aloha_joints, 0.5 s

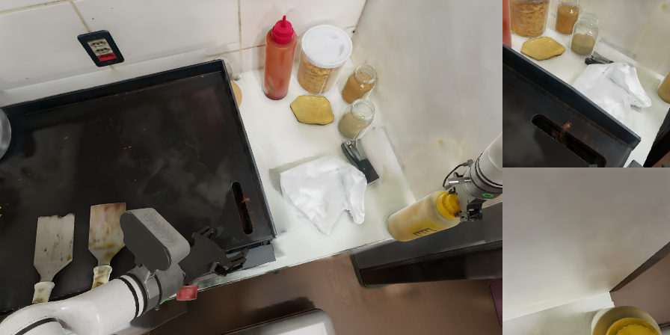R joints 82 28 -159 -90 -66 -94 314, 278 -389 271, -6 -28 -96, -97 23 -1, 41. L joints -40 -63 94 115 80 72 -185, 324 59 271, 25 -65 -72, -82 -53 20, 61. Camera 233 45 893, 34 -10 -94, -27 -96 0
[-0.692, -1.092, 1.634, 2.011, 1.394, 1.251, -3.230, 0.99, 1.427, 0.481, -2.774, -1.567, -1.157, -1.649, 5.477, 0.67]

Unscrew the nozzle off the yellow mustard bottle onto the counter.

[-0.732, -1.468, 1.802, 1.946, 1.571, 1.033, -2.917, 1.00, 1.388, 0.492, -2.722, -1.556, -1.175, -1.669, 5.474, 0.48]
